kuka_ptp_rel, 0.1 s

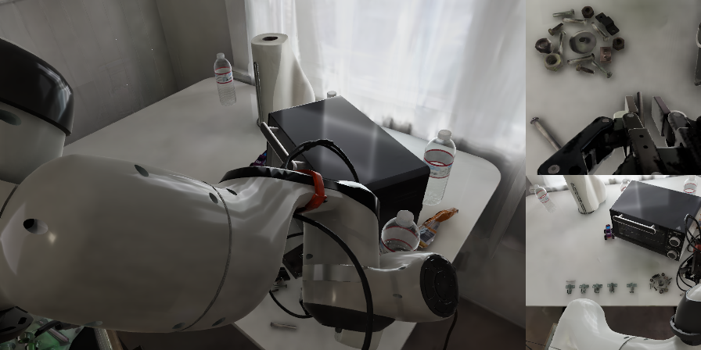R joints -84 55 48 -112 -13 124 55, 443 -201 15, -5 65 -76, 100 8 0, 23. Camera 190 -541 647, 35 70 -62, 86 -51 -9

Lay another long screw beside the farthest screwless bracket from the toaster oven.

PTP_REL {A1 0.05, A2 0.05, A3 0.01, A4 0.07, A5 -0.04, A6 0.01, A7 -0.02}
GRIP(0.0)
